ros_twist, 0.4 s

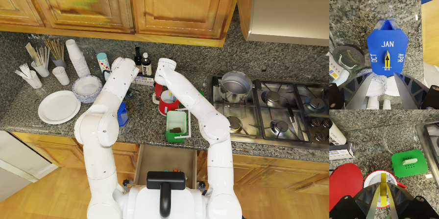R 645 -23 235, 49 -13 -86, -25 -97 0, 9. L 551 291 228, 18 36 -91, -91 42 -2, 34. Camera -104 6 1113, 55 1 -83, 3 -100 1

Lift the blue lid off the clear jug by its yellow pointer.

right_twist: {linear: {x: 0.001, y: 0.001, z: 0.001}, angular: {x: 0.00, y: 0.00, z: 0.00}}
right_gripper: {position: 0.000}
left_twist: {linear: {x: 0.006, y: 0.015, z: -0.024}, angular: {x: 0.03, y: 0.01, z: 0.00}}
left_gripper: {position: 0.035}
